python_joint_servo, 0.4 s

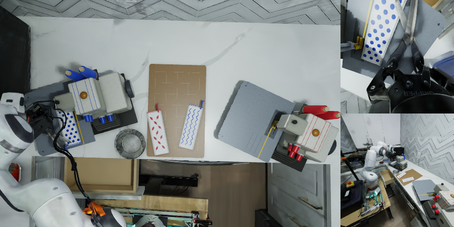R joints 33 28 14 -83 -8 111 1, 509 480 97, 0 0 -100, -72 70 0, 73. Camera 536 -60 1147, 3 0 -100, 7 -100 0
arm.servo_j([0.568, 0.486, 0.245, -1.446, -0.148, 1.935, 0.021])
arm.gripper.move(0.073)

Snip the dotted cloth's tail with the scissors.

arm.servo_j([0.559, 0.443, 0.247, -1.499, -0.136, 1.946, 0.017])
